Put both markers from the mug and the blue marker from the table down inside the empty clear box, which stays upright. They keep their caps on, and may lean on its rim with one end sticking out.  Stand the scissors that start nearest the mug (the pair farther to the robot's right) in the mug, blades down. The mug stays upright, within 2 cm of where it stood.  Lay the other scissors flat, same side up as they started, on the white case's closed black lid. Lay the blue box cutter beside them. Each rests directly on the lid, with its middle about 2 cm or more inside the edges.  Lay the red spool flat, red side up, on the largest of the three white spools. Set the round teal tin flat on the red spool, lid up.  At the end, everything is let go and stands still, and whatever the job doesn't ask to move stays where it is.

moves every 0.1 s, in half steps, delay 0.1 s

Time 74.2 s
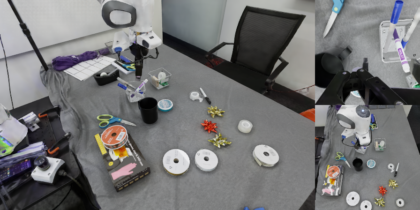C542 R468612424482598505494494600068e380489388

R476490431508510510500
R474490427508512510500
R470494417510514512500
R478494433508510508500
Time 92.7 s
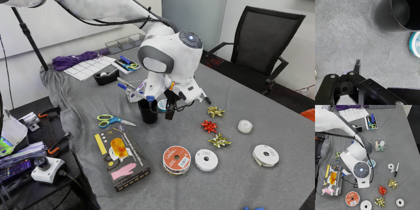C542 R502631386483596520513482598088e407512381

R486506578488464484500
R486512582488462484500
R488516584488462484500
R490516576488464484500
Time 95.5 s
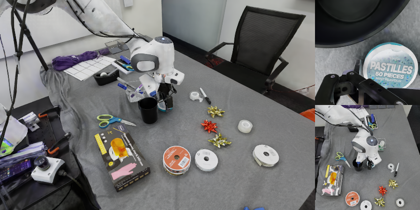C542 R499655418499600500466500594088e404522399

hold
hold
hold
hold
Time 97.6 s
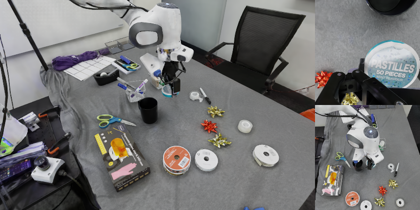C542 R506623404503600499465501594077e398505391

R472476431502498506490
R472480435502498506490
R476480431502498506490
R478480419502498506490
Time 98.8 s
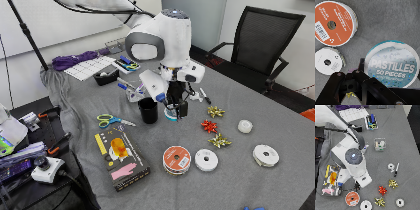C542 R508620367502600498465502594077e400502378

R486504442
R490512440
R494522440
R498532432
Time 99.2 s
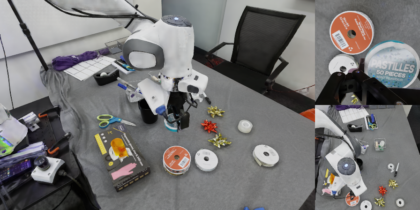C542 R508621355501600498465502593077e401502373

R501530448
R507540450
R515550452
R519556454
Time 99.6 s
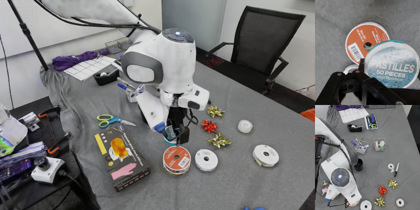C542 R506625345499600498464502593077e404504370

R519548464
R517548476
R516546490
R516544498
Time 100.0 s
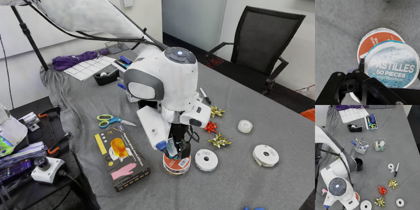C542 R507633337499600498464502593077e407509367

R516540502
R516530502
R514524504
R514520504
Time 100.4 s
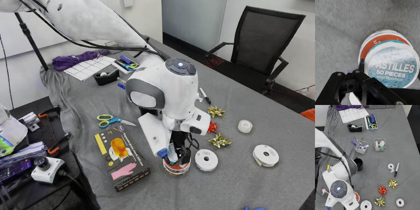C542 R507638337499600498464501593077e410512367

R512518506
R512518506
R512520506
R512518506
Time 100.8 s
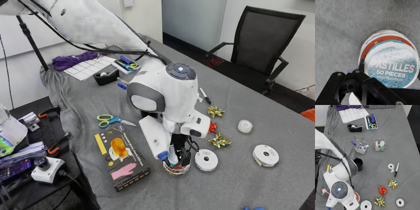C542 R507641336499600498464501593077e411513366

R512514506
R512508506
R512504506
R512502506
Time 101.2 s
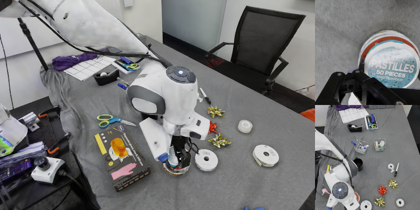C542 R508643337499600498464501593077e411515366

R508500504
R504502502
hold
hold
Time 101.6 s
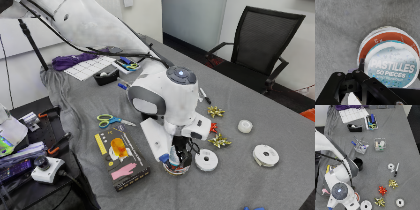C542 R509643337500600500464500593077e411515366

hold
hold
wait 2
R500498500500500500514
R500498500500500500511
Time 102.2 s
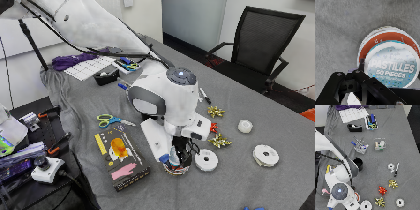C542 R509643337500600500464500593077e412515366

R500498500500500500511
R500498500500500500505
R498476500
R498456500
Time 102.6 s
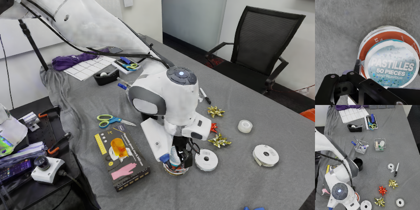C542 R509643337500600500464500593088e411515366

R478426515500508500500
R455402533500516498500
R427408554500522498500
R402422571500524498500
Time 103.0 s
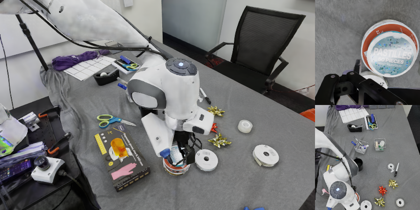C542 R511636338503600500467501595088e409511367

R388442577500526498500
R405464556500520500500
R401476551500520498500
R401480547498520498500
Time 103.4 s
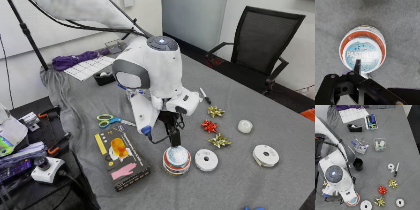C542 R502628348506600500477501597088e400500372

R395482555498524496500
R411482546498518498500
R407482552498518498500
R403484553498520496500
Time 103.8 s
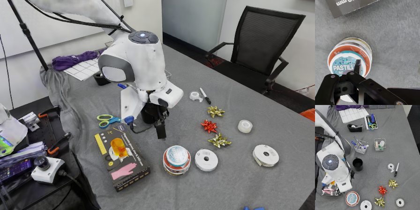C542 R494627355508600499486502599088e394494375

R394486559498522496500
R409488548500516498500
R407490552500518496500
R405492552500520496500
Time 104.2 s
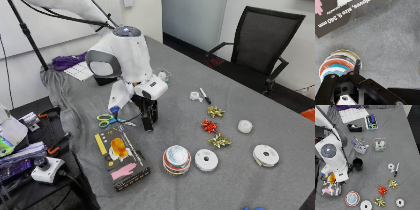C542 R485626363511599498495503600088e387490378

R396496557500522494500
R411496548502516496500
R409500552502516496500
R407502552502518496500
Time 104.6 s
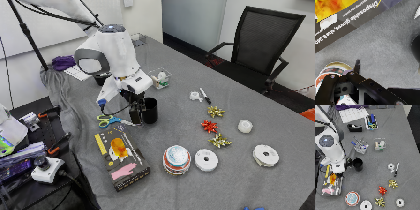C542 R477627370514599496504503600088e381486379

R400504557500522496500
R415502548502516498500
R411508552502516498500
R411514552502518496500
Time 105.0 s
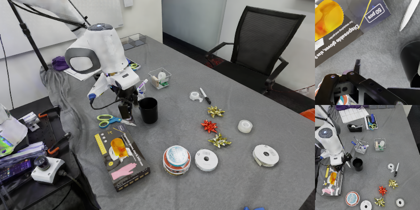C542 R468628377516599495513503599088e376484382

R403520555502522494500
R417516544502516496500
R415524546502516498500
R417532544502518496500
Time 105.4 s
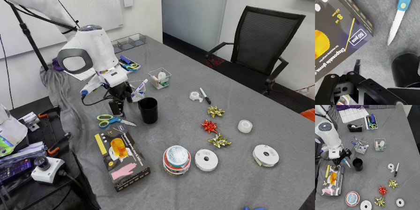C542 R460631385519598493522503598088e373483385

R413540548502520496500
R427534534502516498500
R435550528500516498500
R445560523500518496500
